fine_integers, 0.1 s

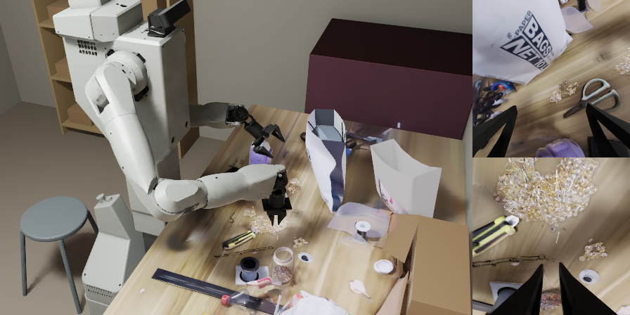R 547 -77 88, 0 0 -100, 90 43 0, 20. L 452 257 193, 79 3 -62, -30 -85 -43, 90. Camera 884 -1454 1347, -28 78 -56, 94 34 0
54655,-7653,8843,-16766,-26550,70,2044,45189,25682,19302,-25184,6829,-12130,8956

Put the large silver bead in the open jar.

54458,-6616,7493,-17264,-26254,35,2112,44990,25698,19205,-25183,6826,-12129,8936
